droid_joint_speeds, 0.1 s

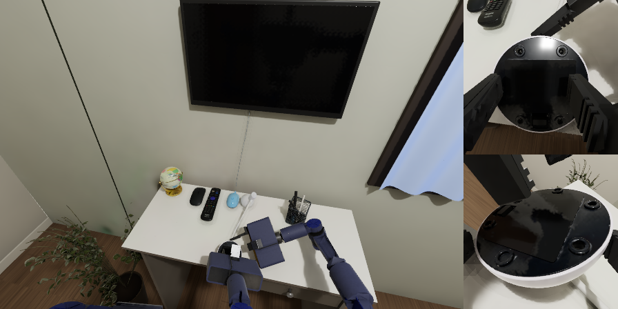R joints -70 94 92 -51 64 89 -138, 462 -35 45, -12 93 -35, 85 27 44, 80. L joints 48 102 7 -74 9 91 -84, 433 -12 79, 79 6 -61, -9 -97 -23, 42. Base. Camera 40 -3 783, 80 -2 -60, -2 -100 1

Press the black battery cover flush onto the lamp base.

[0.00, 0.00, 0.00, 0.00, 0.00, 0.00, 0.00, 0.20, -0.02, 0.01, -0.05, -0.17, 0.00, 0.16, 0.07, 0.51, 0.000, 0.000, 0.00]
